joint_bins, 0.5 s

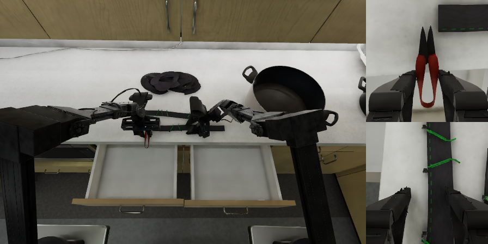R joints 16 60 -13 -123 -51 61, 457 -33 19, -6 66 -75, 100 4 -5, 37. L joints -18 43 7 -8 36 -10, 415 146 36, 0 -10 -100, -1 -100 10, 23. Camera 97 -4 766, 46 -1 -89, 1 -100 1

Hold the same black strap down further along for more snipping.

131 126 127 115 129 138 155 134 144 91 145 152 122 80
